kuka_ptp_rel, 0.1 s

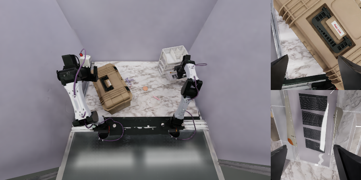R joints -13 123 113 -57 7 64, 486 -407 119, 34 -21 -92, -93 -22 -29, 81. L joints 17 80 118 -85 19 19, 269 339 371, 70 -12 -71, -17 -99 0, 86. Camera -173 42 953, 49 -2 -87, -2 -100 1

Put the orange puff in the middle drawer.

R: PTP_REL {A1 0.00, A2 0.44, A3 3.10, A4 -4.38, A5 0.03, A6 -0.01}
R: GRIP(81.7)
L: GRIP(87.0)
